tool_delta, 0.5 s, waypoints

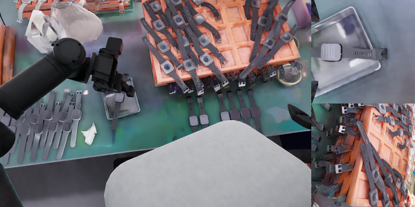R 453 641 188, -40 57 72, 87 0 49, 92. L -152 797 243, -1 100 0, 98 1 -18, 88. Camera 886, 0 97 25, 100 0 0

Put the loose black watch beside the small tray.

L500501525499500500466
